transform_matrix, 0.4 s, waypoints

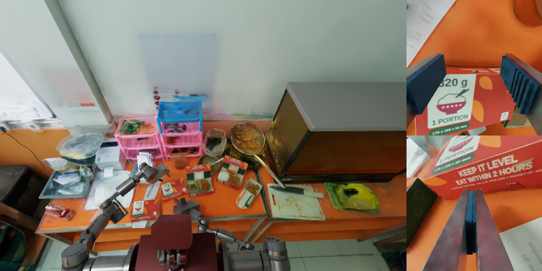R 411 74 44, 60 62 -51, 45 -79 -43, 0. L 562 157 97, 26 -26 -93, 44 -82 35, 55. Camera -88 -70 1282, 66 -4 -75, -4 -100 2
right matrix: 0.664 0.447 0.600 0.411 -0.027 -0.787 0.616 0.074 0.748 -0.426 -0.510 0.044; gripper: 0.000
left matrix: 0.856 0.444 0.263 0.562 0.506 -0.824 -0.256 0.157 0.102 0.352 -0.930 0.097; gripper: 0.055

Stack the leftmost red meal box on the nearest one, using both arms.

right matrix: 0.723 0.313 0.616 0.425 -0.162 -0.790 0.591 0.070 0.672 -0.527 -0.520 0.026
left matrix: 0.898 0.341 0.279 0.581 0.400 -0.897 -0.189 0.124 0.186 0.281 -0.942 0.043; gripper: 0.056
